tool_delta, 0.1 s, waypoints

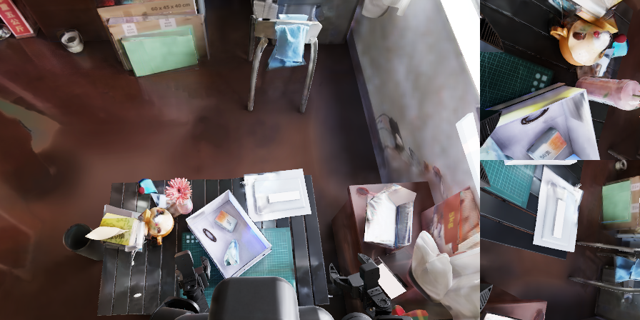R 341 1261 227, -26 60 76, 95 1 32, 94. L -171 1313 220, -17 79 58, 95 -4 32, 64. Camera 1485, 0 90 43, 100 0 0

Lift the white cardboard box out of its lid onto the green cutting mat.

L510520496504494493493
